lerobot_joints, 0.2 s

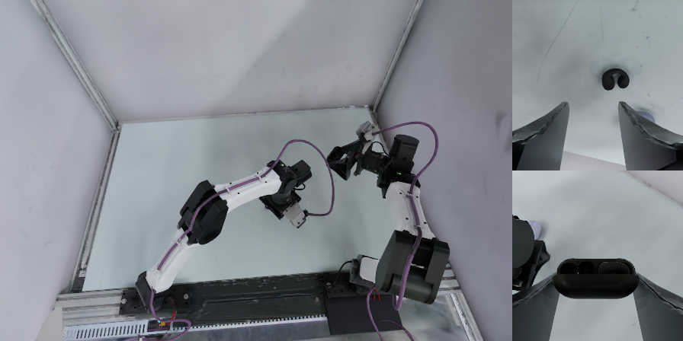R joints -20 69 46 -4 -66 -25, 333 -268 231, 65 73 -18, 75 -67 -1, 68. L joints -58 137 117 -64 -7 84, 306 -73 41, 16 -2 -99, -62 77 -11, 47. Camera -186 2 956, 56 -3 -83, -7 -100 -2
{"right_j1.pos": -19.7, "right_j2.pos": 69.3, "right_j3.pos": 46.4, "right_j4.pos": -4.5, "right_j5.pos": -66.2, "right_j6.pos": -24.6, "right_grip.pos": 80, "left_j1.pos": -57.6, "left_j2.pos": 137.2, "left_j3.pos": 116.7, "left_j4.pos": -64.4, "left_j5.pos": -7.3, "left_j6.pos": 83.7, "left_grip.pos": 55}

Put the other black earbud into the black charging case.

{"right_j1.pos": -19.7, "right_j2.pos": 69.3, "right_j3.pos": 46.4, "right_j4.pos": -4.5, "right_j5.pos": -66.2, "right_j6.pos": -24.6, "right_grip.pos": 32, "left_j1.pos": -59.4, "left_j2.pos": 143.2, "left_j3.pos": 125.7, "left_j4.pos": -75.5, "left_j5.pos": -7.9, "left_j6.pos": 82.1, "left_grip.pos": 56}
